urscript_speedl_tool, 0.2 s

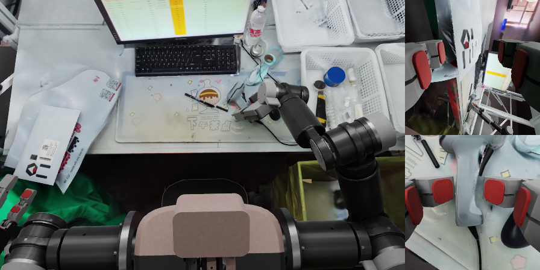R 178 1094 406, -21 94 28, 81 0 59, 19. L -636 996 81, 24 32 92, -2 -94 34, 98. Camera 1121, 0 97 26, 100 0 0

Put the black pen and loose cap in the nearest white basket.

speedl(in_tool([0.045, -0.005, 0.010, 0.00, 0.00, 0.00]), a=5) # right
rq_move(209) # right
speedl(in_tool([0.000, 0.000, 0.000, 0.00, 0.00, 0.00]), a=5) # left
rq_move(23) # left
